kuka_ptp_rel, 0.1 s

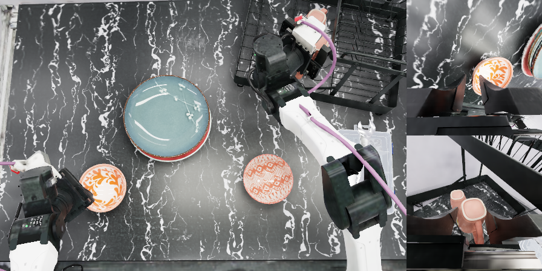R joints 23 132 97 14 69 15, 575 -230 142, 67 -73 -12, -73 -68 9, 70. L joints 10 62 34 -33 1 -27, 229 325 55, 46 5 -89, 54 -80 24, 35. Camera 123 39 1025, 25 0 -97, -1 -100 0

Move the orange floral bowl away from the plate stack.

R: PTP_REL {A1 -0.09, A2 0.21, A3 0.05, A4 -0.68, A5 -0.16, A6 0.44}
R: GRIP(28.3)
L: PTP_REL {A1 0.04, A2 0.07, A3 0.06, A4 -0.03, A5 0.05, A6 0.01}
L: GRIP(29.4)
